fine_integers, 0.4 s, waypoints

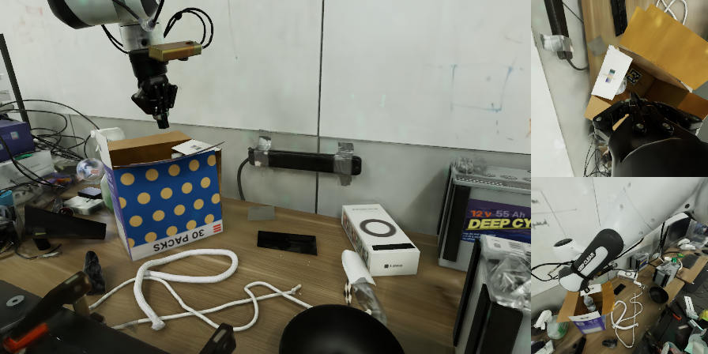R 583 310 299, 9 -4 -99, -100 -1 -9, 0. Camera 5 -261 448, 83 42 -36, 45 -89 -3
58311,31027,29905,-22033,21833,-1519,11

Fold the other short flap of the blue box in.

47211,36982,34696,-26434,14766,-3475,0
